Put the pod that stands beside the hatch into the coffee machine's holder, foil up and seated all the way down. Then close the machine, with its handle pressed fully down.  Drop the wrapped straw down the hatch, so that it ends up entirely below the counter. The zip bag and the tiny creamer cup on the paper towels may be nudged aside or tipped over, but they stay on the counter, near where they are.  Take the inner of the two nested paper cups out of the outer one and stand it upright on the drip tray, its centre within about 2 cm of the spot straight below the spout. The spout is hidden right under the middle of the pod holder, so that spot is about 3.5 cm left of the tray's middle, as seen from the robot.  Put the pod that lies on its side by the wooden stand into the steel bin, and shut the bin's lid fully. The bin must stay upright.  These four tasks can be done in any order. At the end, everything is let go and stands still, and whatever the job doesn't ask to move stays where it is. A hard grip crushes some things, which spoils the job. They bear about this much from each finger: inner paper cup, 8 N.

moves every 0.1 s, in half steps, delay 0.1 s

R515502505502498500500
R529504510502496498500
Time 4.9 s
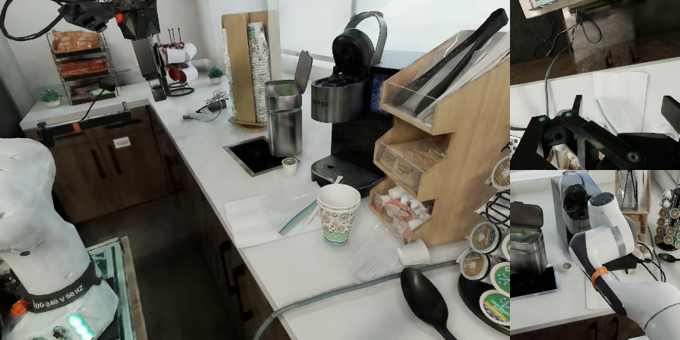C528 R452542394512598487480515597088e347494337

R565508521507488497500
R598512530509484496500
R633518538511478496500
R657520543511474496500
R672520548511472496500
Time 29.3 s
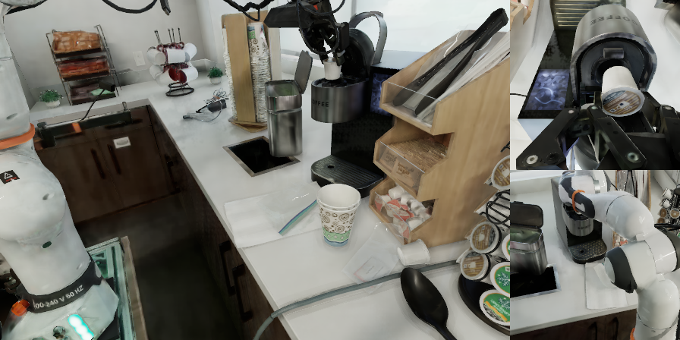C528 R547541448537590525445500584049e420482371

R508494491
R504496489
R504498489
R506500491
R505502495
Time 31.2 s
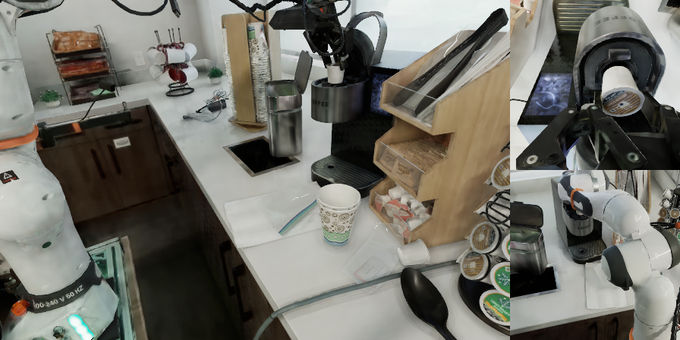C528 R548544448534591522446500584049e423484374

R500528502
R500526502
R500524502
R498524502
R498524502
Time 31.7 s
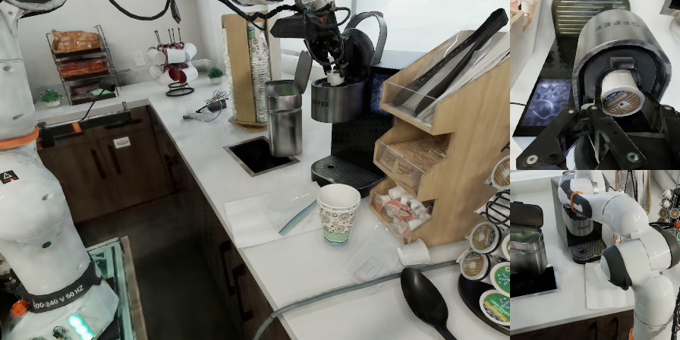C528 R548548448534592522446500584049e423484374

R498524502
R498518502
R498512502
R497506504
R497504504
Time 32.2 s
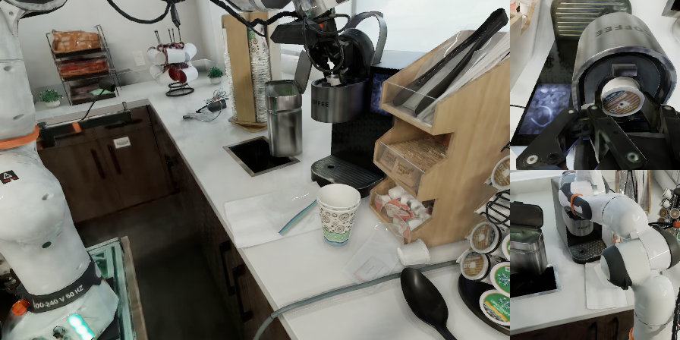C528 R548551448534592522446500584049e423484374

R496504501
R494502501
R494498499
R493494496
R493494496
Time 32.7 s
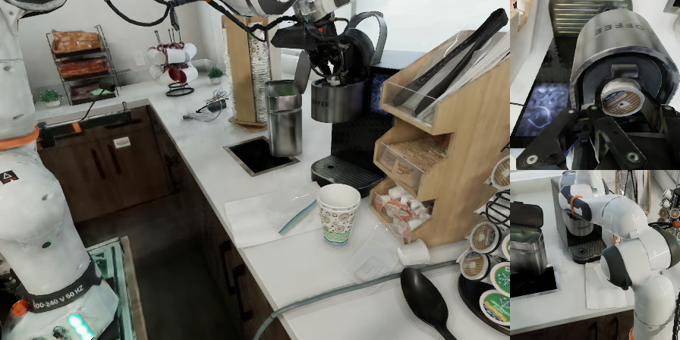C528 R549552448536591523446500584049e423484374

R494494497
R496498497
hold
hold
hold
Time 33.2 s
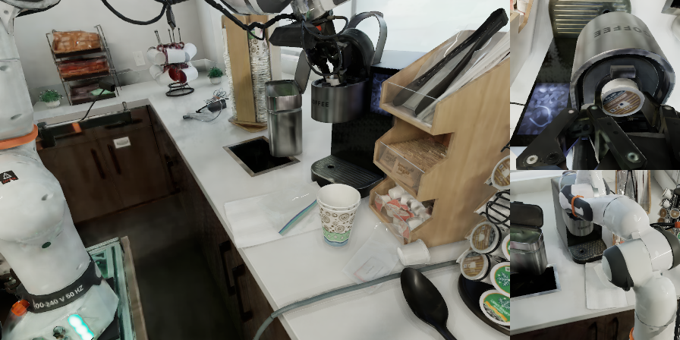C528 R548551448536590523446500584049e422484373

hold
hold
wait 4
R502500500498500500515
R502500500498500500515
R502500500498500500515
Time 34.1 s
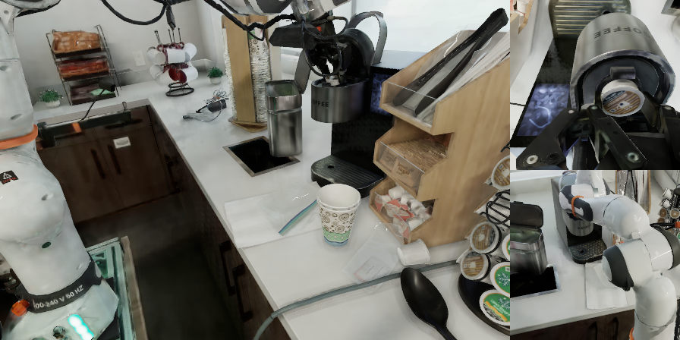C528 R548551448535591523446500584051e422484373

R502500500498500500510
hold
hold
hold
hold
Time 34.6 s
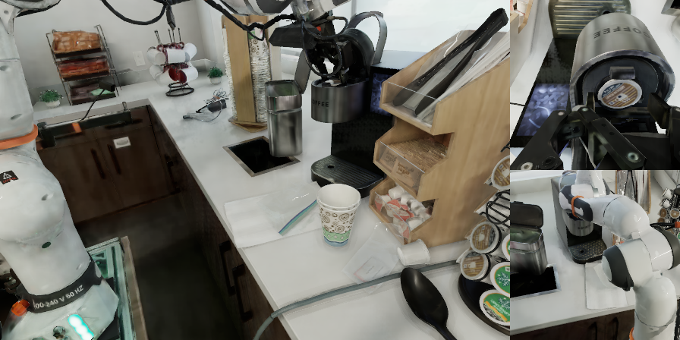C528 R548551448535591523446500584064e422484373

hold
hold
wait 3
R496484497
R489470494
R476428485502500498460
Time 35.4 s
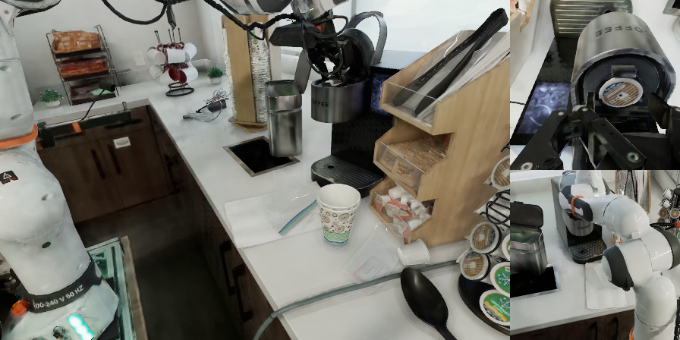C528 R548551448536591523445501584064e422483372

R461392478505500497460
R460352476513502486460
R461326478521502474460
R474328487527502467460
R486340497530502461467
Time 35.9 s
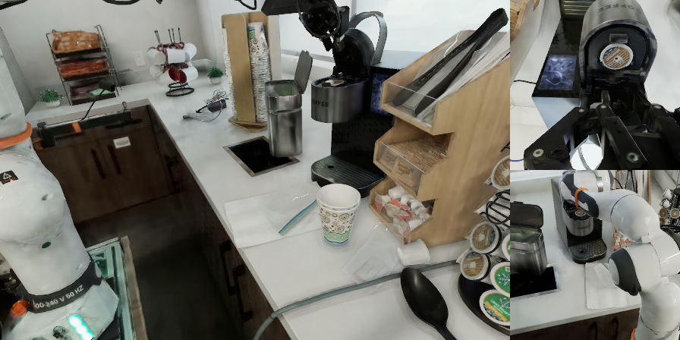C528 R547528446544585528445502583028e417481367

R519376518528502463476
R546406538527502467486
R582442559522502472495
R611464577521502476500
R642478595521500476500
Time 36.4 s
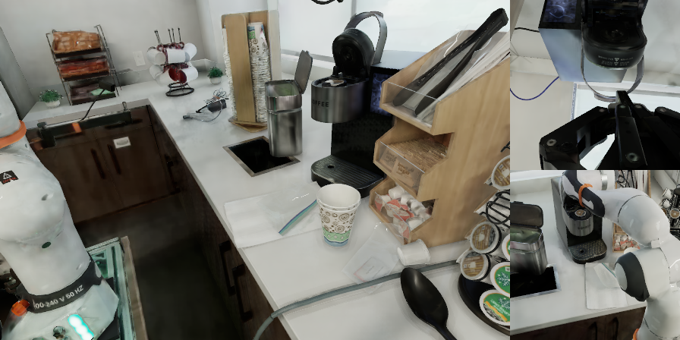C528 R552505450561569539445501584000e414480365

R665486606520500473500
R665506602514500478500
R658520596509500485500
R626520576506500491500
R599514558505498493500
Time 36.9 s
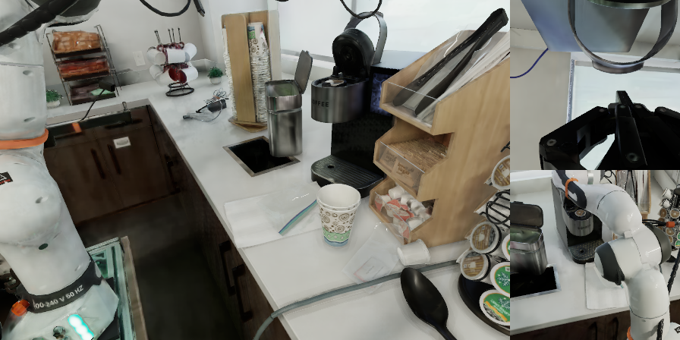C528 R576506466568559543446500584000e431490380

R560502536505498495500
R535490521
R517484509
R505482505
R502488502
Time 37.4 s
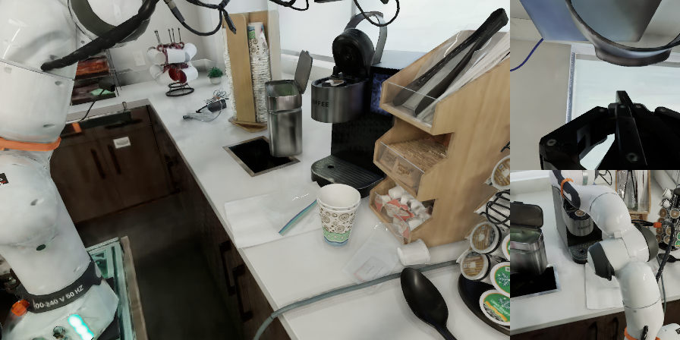C528 R585509472570556544446501584000e441500387

R502492502
R502498500
hold
hold
hold
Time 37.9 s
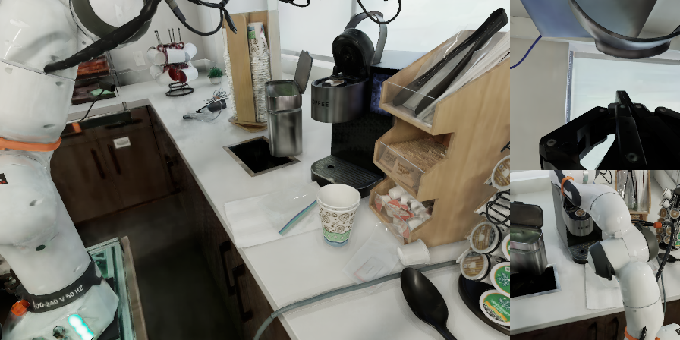C528 R586507472570556545446500584000e442500387

hold
hold
R500514500497500506500
R500532500494500509500
R498548498489500516500
R495556495486500518500
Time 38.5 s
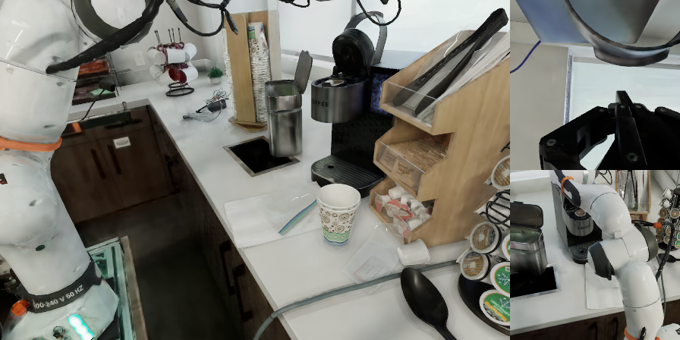C528 R585510472567559544445500584000e442501387

R479542484486502522500
R465526473483502525500
R449504459486502520500
R441486450489504514500
R423482436490506508500
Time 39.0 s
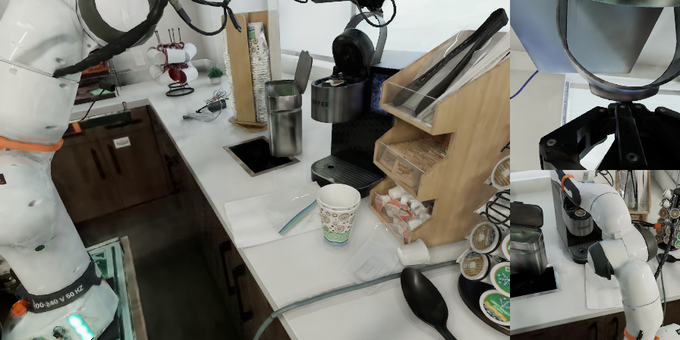C528 R580517470558571541443499582000e442501387

R401488423493506507500
R378506415495506507500
R364522406496506507500
R355546400497506506500
R349564397497506506500
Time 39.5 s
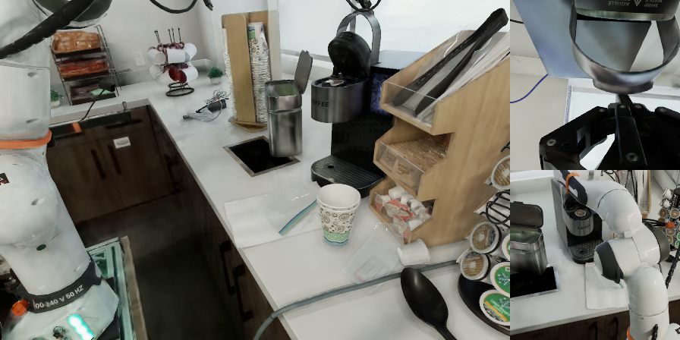C528 R568512461557573538443501582000e431490379

R352584402499506504500
R357594409
R371600420
R383600430
R401596444
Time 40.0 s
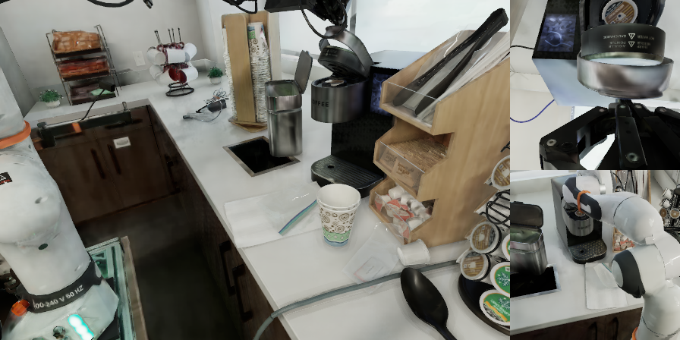C528 R551523448556574536444501583000e414480365

R415588455
R430578464
R442570472
R452558476
R459550480
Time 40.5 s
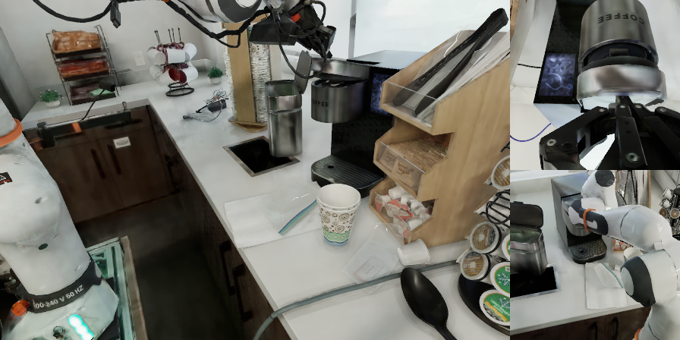C528 R542537443555575536444501583000e408478359

R465534483
R468520486
R472510486
R472510486
R474510489
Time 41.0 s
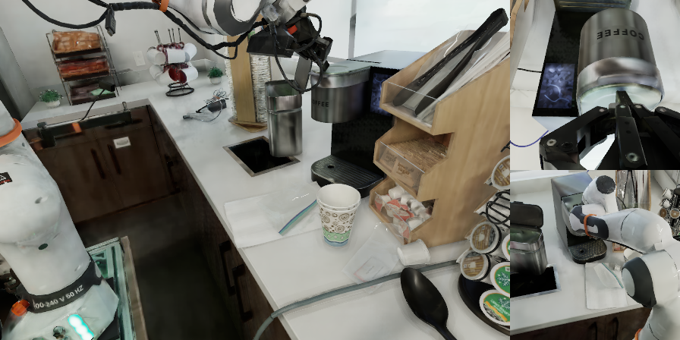C528 R540542442555575536444501583000e407477358

R474510489
R476510489
R479510492
R485510495
R492510498
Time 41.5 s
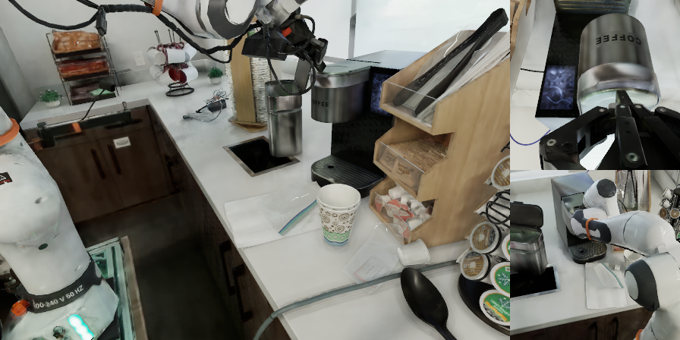C528 R538541440557574537446500584000e405477356

R498510502
R502508502
R504508503
R504508503
R504508503
R504508503
R504508503
R504508503
R504508503
R504508503
R493498496
R482488490
R466474477
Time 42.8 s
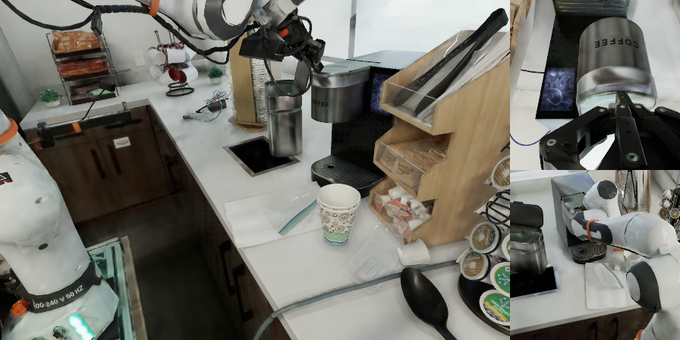C528 R536542440557573537446500584000e403477355

R450460464
R454460442499504506540
R464464426498508508540
R482484397498514512540
R496506375495520513538
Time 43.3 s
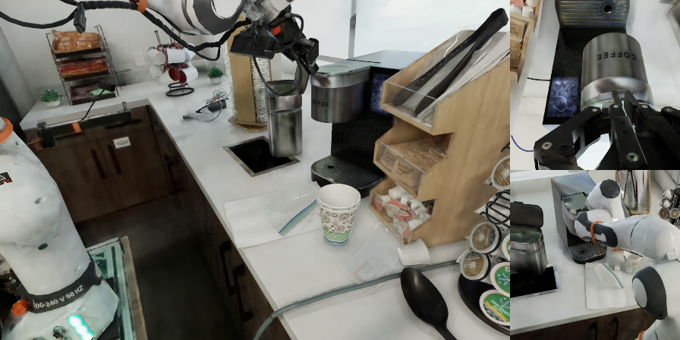C528 R531541434554577534447499585016e399477351

R507526353495526517530
R511536339494528519521
R515540332494530521512
R516540328493530523500
R515538330493530523500
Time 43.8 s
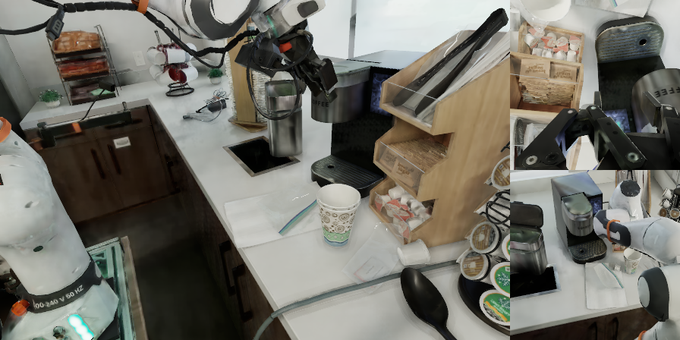C528 R534552407548585522462497593050e397477347

R517538332493530523500
R522542335492530521500
R526544336491530523500
R538554347491530523500
R549558357489530524500
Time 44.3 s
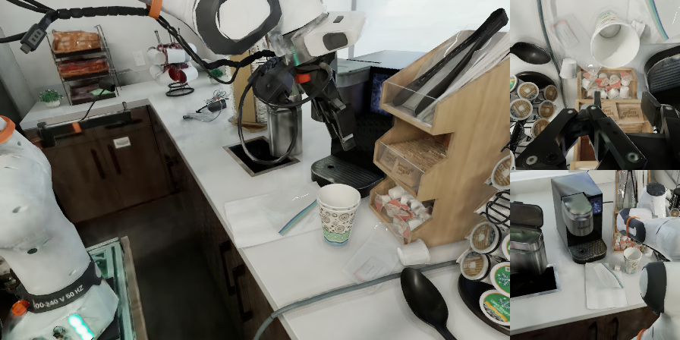C528 R535564375536593509483497598050e400477347

R571576390492524519500
R589594420493518513500
R607610466496508507500
R621620495
R624616512
